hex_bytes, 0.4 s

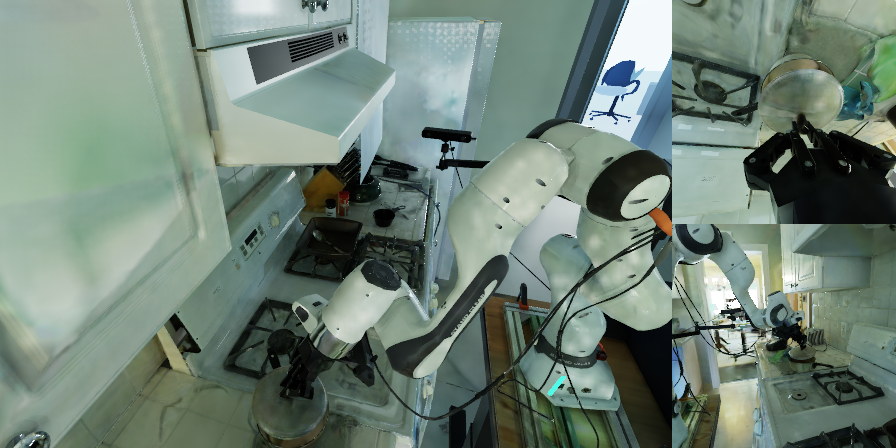R -101 661 405, -52 85 -6, 8 -2 -100, 21. Camera 803, 0 54 84, 100 0 0

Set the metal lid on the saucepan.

8A27FF8637FA7E5800FFE
